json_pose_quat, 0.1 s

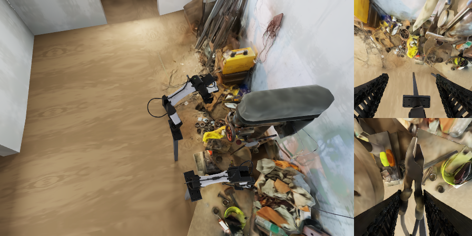R 394 -310 29, 18 1 -98, -33 -94 -7, 46. L 271 283 539, 47 0 -88, 2 -100 1, 94. Camera -166 -408 1599, 13 48 -87, 96 -27 0
{"right": {"position": [0.394, -0.310, 0.029], "rotation": [0.019, -0.982, 0.167, -0.087], "gripper": 0.046}, "left": {"position": [0.271, 0.283, 0.539], "rotation": [0.002, 0.970, 0.010, 0.242], "gripper": 0.094}}

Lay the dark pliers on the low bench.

{"right": {"position": [0.394, -0.344, 0.043], "rotation": [0.007, -0.965, 0.229, -0.125], "gripper": 0.000}}
